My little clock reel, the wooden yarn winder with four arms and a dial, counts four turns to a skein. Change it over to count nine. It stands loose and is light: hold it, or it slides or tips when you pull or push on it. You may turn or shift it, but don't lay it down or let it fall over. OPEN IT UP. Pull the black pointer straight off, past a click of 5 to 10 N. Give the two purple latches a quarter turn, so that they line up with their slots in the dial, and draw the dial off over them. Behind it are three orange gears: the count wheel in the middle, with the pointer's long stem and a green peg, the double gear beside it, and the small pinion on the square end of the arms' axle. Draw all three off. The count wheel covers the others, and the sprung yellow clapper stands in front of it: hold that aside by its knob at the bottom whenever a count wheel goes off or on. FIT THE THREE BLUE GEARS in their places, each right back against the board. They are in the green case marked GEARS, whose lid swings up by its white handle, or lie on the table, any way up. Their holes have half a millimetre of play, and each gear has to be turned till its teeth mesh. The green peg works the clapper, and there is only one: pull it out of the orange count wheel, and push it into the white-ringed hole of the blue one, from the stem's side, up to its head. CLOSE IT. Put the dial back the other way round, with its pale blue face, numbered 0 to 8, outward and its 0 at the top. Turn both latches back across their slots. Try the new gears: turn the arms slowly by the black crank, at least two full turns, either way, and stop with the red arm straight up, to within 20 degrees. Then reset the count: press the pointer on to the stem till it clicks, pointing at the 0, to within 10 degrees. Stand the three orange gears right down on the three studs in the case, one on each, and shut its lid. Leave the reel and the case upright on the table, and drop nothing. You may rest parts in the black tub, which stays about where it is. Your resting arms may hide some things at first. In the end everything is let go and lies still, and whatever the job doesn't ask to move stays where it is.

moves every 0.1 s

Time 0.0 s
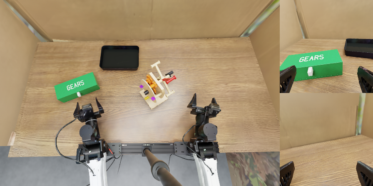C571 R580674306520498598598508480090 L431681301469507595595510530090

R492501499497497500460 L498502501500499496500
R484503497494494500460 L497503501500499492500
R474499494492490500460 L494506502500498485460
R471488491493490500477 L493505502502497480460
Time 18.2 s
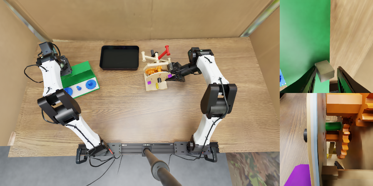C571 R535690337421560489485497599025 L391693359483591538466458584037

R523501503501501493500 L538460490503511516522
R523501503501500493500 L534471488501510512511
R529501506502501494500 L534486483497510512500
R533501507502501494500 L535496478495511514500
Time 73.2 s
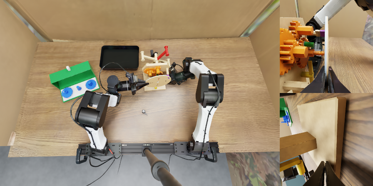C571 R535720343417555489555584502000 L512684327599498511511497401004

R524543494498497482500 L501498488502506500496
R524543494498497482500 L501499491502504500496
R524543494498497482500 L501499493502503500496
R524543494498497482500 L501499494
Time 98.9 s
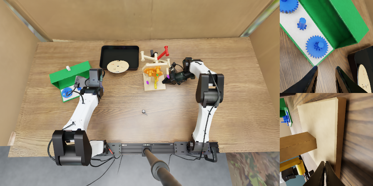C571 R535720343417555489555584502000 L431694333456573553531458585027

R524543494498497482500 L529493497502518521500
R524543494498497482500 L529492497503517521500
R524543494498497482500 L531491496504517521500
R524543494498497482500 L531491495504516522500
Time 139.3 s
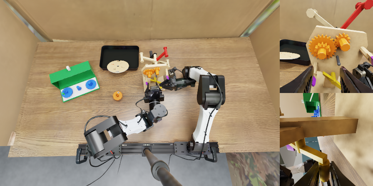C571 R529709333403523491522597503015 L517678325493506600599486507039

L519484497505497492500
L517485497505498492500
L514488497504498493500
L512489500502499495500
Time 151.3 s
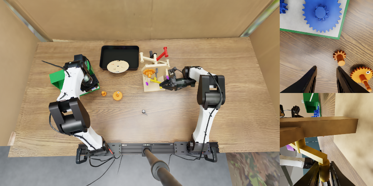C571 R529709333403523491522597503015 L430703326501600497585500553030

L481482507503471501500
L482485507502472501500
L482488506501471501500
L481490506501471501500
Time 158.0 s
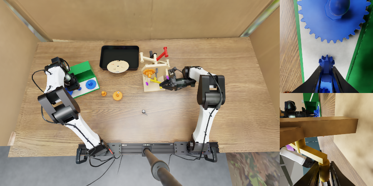C571 R529709333403523491522597503015 L400716334502600500453500588016

L495481510505500502490
L496472509504500502490
L497464510505501503490
L499460511506501504490
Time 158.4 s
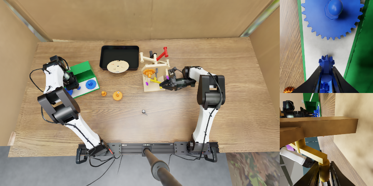C571 R529709333403523491522597503015 L400712334502600499453501589016

L511459505506506506490
L522456500507510508490
L522461499507509506490
L525464499509512508490
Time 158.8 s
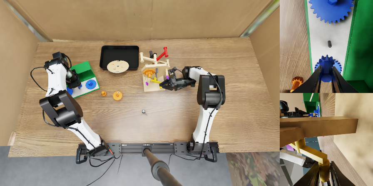C571 R529709333403523491522597503015 L406704334497600503460496592016

L526470498510515511490
L531470497511519513490
L532468499512520514490
L528471499512520515490
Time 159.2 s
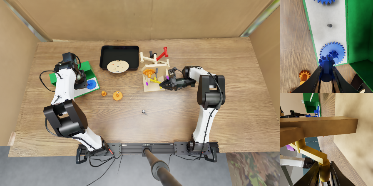C571 R529709333403523491522597503015 L416700333489599512475485596016

L527476498511520516490
L526479498511520516490
L525480498511520516490
L524481499511519516490
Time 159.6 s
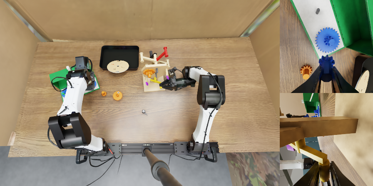C571 R529709333403523491522597503015 L427696334478593529501471596016

L524482500511519516490
L523482501511519517490
L523482501511518517490
L523482501512518517490
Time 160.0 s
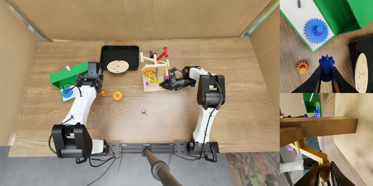C571 R529709333403523491522597503015 L437695335472585545525461589016

L524482501512518517490
L524482501512517518490
L525481501513517518490
L526481501513516518490
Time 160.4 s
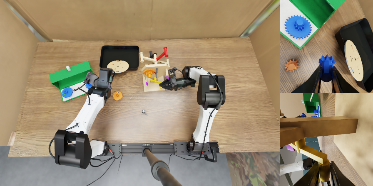C571 R529709333403523491522597503015 L446693336471575559545456578016

L526480500513515519490
L528479499513515519490
L528479497514514519490
L530477496515513519490
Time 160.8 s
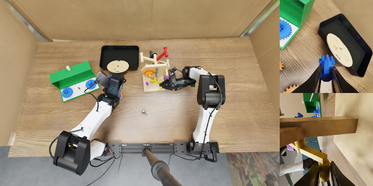C571 R529709333403523491522597503015 L460690337472558577566454559016

L531476494515512519490
L532475491514511518490
L532475490515510518490
L520478492511506514490
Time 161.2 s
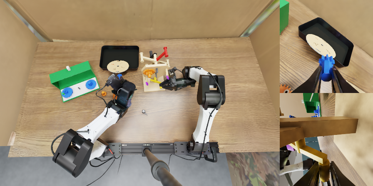C571 R529709333403523491522597503015 L473685336478540589580456540016

L519480489510505514490
L524481487511505513490
L527482487511506513490
L526486485509504514490
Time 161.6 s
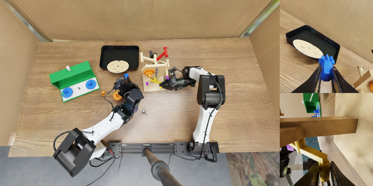C571 R529709333403523491522597503015 L482680333482527595586457529016

L527489484508503514490
L531488482509504513490
L519491487506502511490
L518493487504501511490
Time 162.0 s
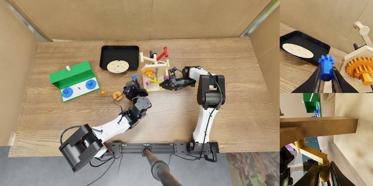C571 R529709333403523491522597503015 L494676328485514598591463519015

L524492486505501510490
L534489483507503509490
L524490488505501508490
L525489492504500507490
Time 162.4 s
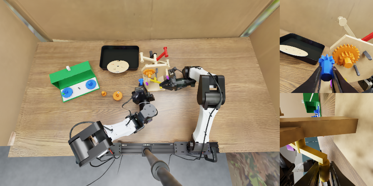C571 R529709333403523491522597503015 L502677323488508599594468514015

L532485494505501505490
L540484493505502504490
L530485495504502504490
L526487499503501503490
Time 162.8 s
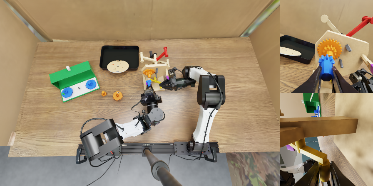C571 R529709333403523491522597503015 L513676321490504599595472511015

L524487502503500502490
L526488503503501501490
L523489502503502501490
L520489502
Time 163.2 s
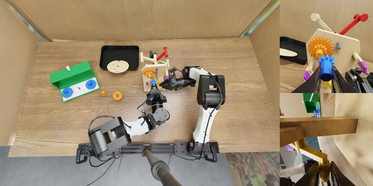C571 R529709333403523491522597503015 L519676321490502599596473510016

L516488502
L513488504
L511488506
L511489508
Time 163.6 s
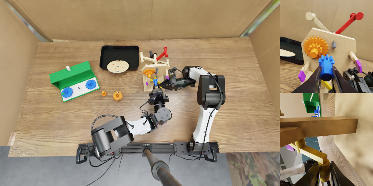C571 R529709333403523491522597503015 L522676322490501600596474510016

L511489510
L510489510
L508489508
L506489507
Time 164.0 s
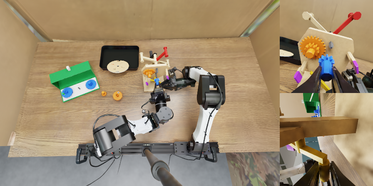C571 R529709333403523491522597503015 L523675323490501600596474510016

L505489506
L505490506
L504490506
L504490506
L504491505
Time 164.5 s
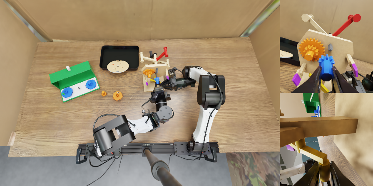C571 R529709333403523491522597503015 L523674324490501599596473510016

L504494503
L503496501
L502498500
L501498500
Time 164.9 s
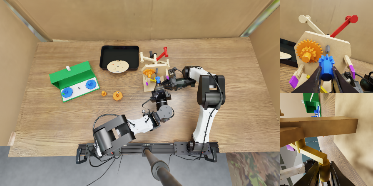C571 R529709333403523491522597503015 L524673324491500600596474509016

L500498500
hold
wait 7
L500498505
L500498508
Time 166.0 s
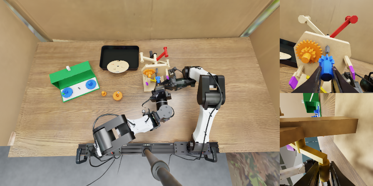C571 R529709333403523491522597503015 L524673325491500600596473509016

L500498509
L501500508
L502502508
L502503507
